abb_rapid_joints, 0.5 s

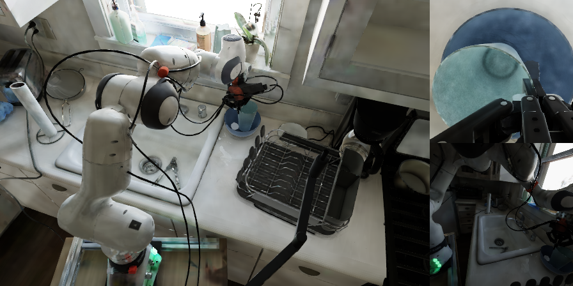R joints -16 32 -18 -92 2 124 -46, 580 -380 130, -5 -13 -99, -26 96 -11, 3. Camera -277 -283 1014, 61 0 -79, 1 -100 0
MoveAbsJ [-15.8,32.3,-18.1,-92.0,1.7,124.3,-45.8], vmax, fine, tool0;
g_MoveTo 2.9;

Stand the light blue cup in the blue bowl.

MoveAbsJ [-15.9,33.0,-18.2,-91.4,1.8,124.6,-46.0], vmax, fine, tool0;
g_MoveTo 0.0;
